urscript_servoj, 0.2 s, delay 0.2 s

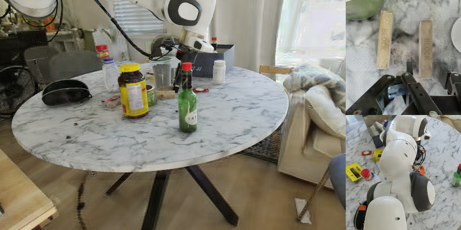R joints -12 74 -19 -38 28 93 26, 696 -184 17, -22 27 -94, 79 61 -1, 40. Camera 85 -659 280, 70 56 -44, 61 -79 -5
servoj([-0.2023, 1.2935, -0.3229, -0.6673, 0.4845, 1.6156, 0.4600])
rq_move(138)

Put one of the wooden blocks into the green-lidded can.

servoj([-0.1869, 1.2552, -0.3240, -0.7351, 0.4831, 1.6523, 0.4242])
rq_move(139)
